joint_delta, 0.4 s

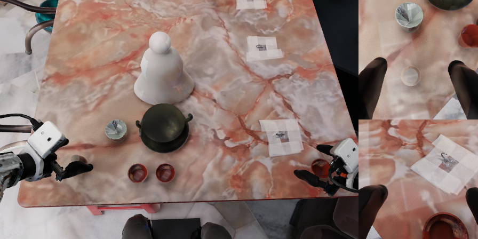R joints -2 -80 24 35 62 -8 65, 253 -329 411, 58 54 -61, 66 -75 -3, 75. L joints -8 88 1 -17 -57 51 -43, 272 217 451, 41 -45 -80, -71 -70 3, 67. Camera 76 -11 1059, 41 -1 -91, -3 -100 0

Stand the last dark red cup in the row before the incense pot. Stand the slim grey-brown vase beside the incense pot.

R547489485527523484492501 L558514551495488510515502
